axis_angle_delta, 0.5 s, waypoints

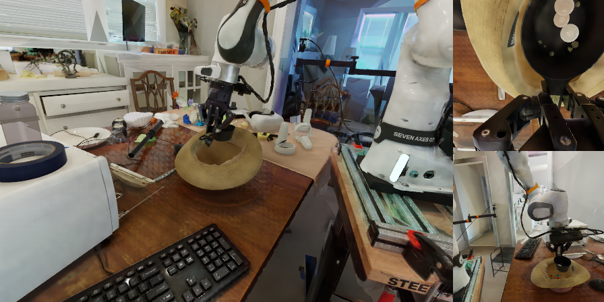R 519 13 154, 11 15 -98, -96 26 -7, 22. Camera 285 666 414, 24 -88 -42, -95 -30 7

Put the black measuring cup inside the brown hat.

position: -1.0 -0.4 -0.9; rotation: 0.16 -0.11 -0.98 0.6; gripper: 0.0
